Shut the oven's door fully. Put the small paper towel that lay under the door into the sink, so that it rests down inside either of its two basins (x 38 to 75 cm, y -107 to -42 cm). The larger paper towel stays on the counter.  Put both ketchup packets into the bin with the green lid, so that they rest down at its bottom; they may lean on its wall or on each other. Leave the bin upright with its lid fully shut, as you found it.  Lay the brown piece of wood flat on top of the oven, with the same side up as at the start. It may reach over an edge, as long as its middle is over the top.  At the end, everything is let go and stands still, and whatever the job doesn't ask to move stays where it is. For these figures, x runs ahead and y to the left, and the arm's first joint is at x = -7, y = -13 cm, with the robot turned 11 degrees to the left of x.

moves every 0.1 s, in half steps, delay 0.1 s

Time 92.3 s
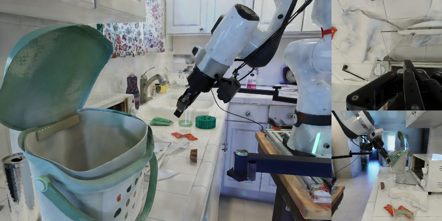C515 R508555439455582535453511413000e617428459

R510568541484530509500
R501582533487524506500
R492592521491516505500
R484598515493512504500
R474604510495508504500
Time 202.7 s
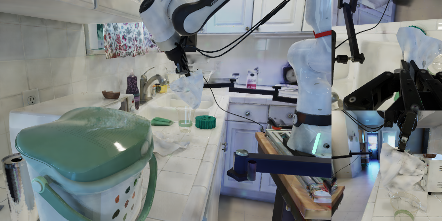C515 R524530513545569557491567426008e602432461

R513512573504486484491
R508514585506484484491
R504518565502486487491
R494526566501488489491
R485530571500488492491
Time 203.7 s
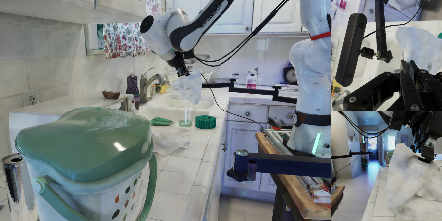C515 R524532540548557567507574433008e592436464

R460534564497492497491
R457538567495494497491
R452540570496494499491
R446542578496494499491
R456536563494494500491
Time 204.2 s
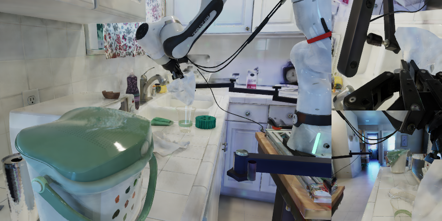C515 R519537553548555568509574433008e584441466

R454540563494496500491
R452542566494496500491
R446546574492496502491
R456542556492498502491
R453546561490498503491
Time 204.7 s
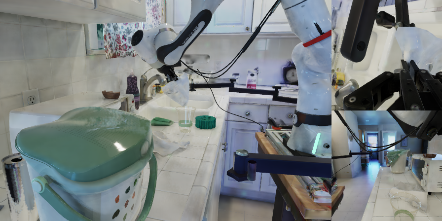C515 R512541566548554569510575434008e575449469

R450546564490498501491
R444548574490496503491
R453542560492496502491
R453550561490496503491
R453558561490498503491
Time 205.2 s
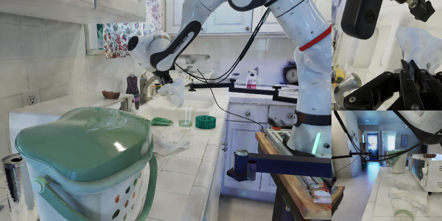C515 R507546578548554569510575434008e567458475

R449564569489498505491
R456556556489496505491
R461568551487496506491
R465580545484496509491
R465592545481496512491
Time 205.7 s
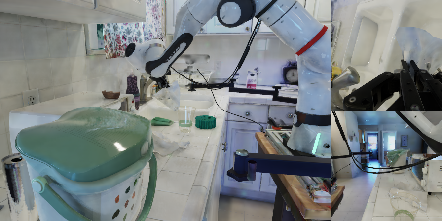C515 R502554588548556568509573433008e562469481

R471576536482496509491
R478582531482496511491
R480590525481496512491
R481602520477496515491
R484582515481496514491
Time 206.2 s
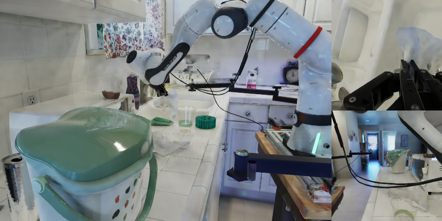C515 R501568594546562564506569428008e559477488

R484584517479496514491
R486588517479496514491
R485598519478496517491
R485580515481496514491
R486584517481496514491
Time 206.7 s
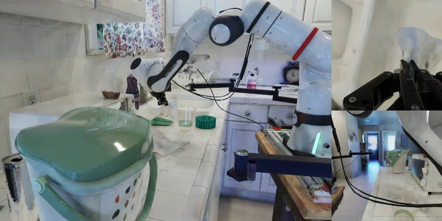C515 R501583598542570558503563422008e559484494

R484588517479496514491
R482598518478496517491
R484580515482496516491
R485584519482496516491
R484588517480496516491
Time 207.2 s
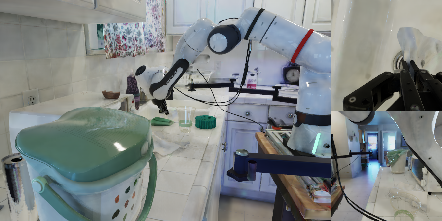C515 R502597601538576552500557417008e560492500

R482592518478496517491
R482578518482496516491
R480572518484496515491
R479562514485496515491
R476556511487496514491
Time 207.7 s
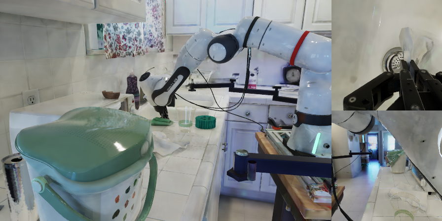C515 R503611604535582545497549413008e562501506

R478550511487496514491
R478542509489496513491
R479536508489496513491
R479530508491496513491
R479528506491496513491
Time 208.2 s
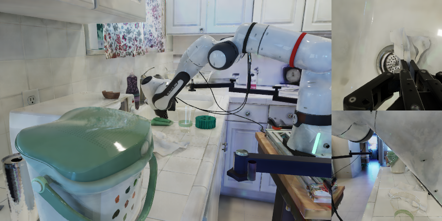C515 R503618605532585542496546411008e563507509

R481528506491496511491
R481528506491496511491
R483524505491498511491
R484518503493498510532
R484512501494498508532
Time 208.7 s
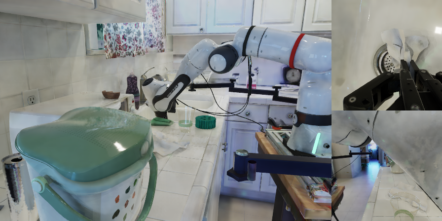C515 R503622606531586540495544410009e564511510

R484508501494496508530
R483506499494496508520
R485506498494498508511
R487506499496498507500
R492504502497498505500
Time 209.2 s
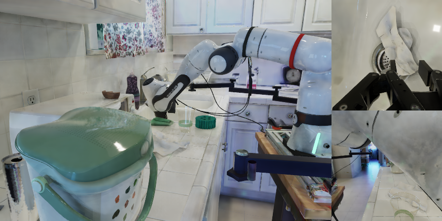C515 R501622606529587539494542410040e565512510

R496504501
hold
hold
hold
hold
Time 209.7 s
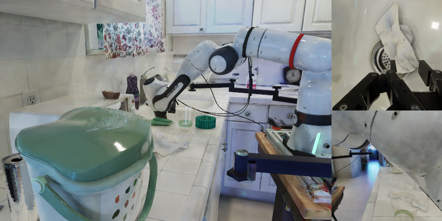C515 R501623606527588538494541409040e565512511

hold
hold
hold
hold
hold
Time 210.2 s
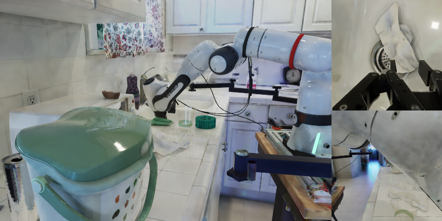C515 R501623606527588538494541409040e565512511

hold
hold
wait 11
R499452488503500497520
R497406474508500493520
R497364459512500490517
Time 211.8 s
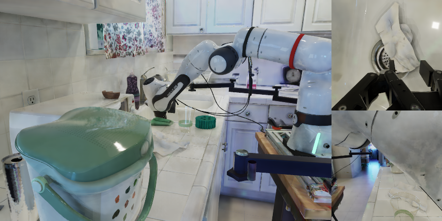C515 R500621606527588539495542409048e565510510

R500336444513502488507
R510328435515504485528
R523330429516506483528
R529336429516506483525
R531342428518506482515
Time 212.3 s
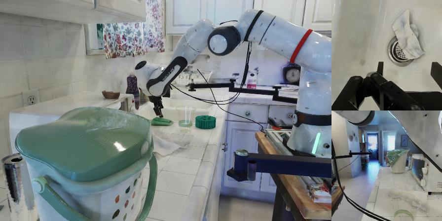C515 R494593600531582548499551414078e561491501

R530344431520504482505
R528346431520504482500
R529392448515504487500
R530438466508504491500
R531476485505504494500
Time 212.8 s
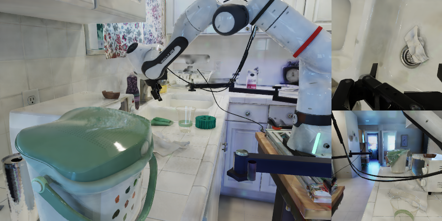C515 R493566589537574556502560420088e561474489

R530496497503504495500
R527500499
R520498496
R513494494
R507492494
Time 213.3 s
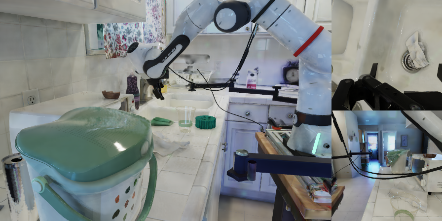C515 R497566589540572557503561421088e562472488

R502492491
R500496492
R499500496
hold
R501504502
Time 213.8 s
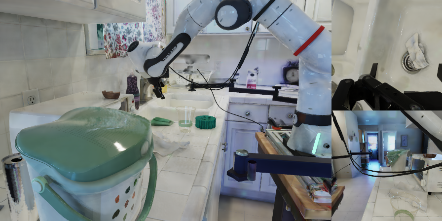C515 R497564588540572557502561421088e563470487

R499504502
R499502502
R499502502
R499502502
R499502502
R499502502
R499502502
R499502502
R497502503
R497502503
R497502503
R497502503
R497502503
R497500503
R497500503
R497500503
R497500503
R497500503
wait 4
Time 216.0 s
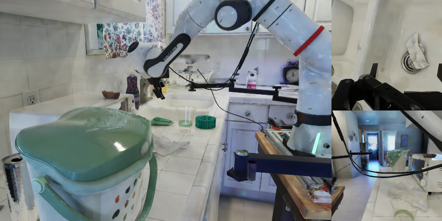C515 R497565588540572557502561421088e562471488

done
